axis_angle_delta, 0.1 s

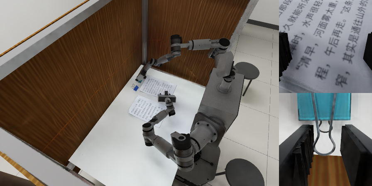R 596 -244 33, 45 4 -89, -9 100 0, 27. L 292 -189 20, 31 -68 -66, -91 -41 0, 72. Camera 93 682 1207, 28 -53 -80, -89 -46 0

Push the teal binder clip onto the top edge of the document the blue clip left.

right gripper: 2.2
left position: 0.0 0.1 -0.2; rotation: 0.86 0.25 0.44 0.7
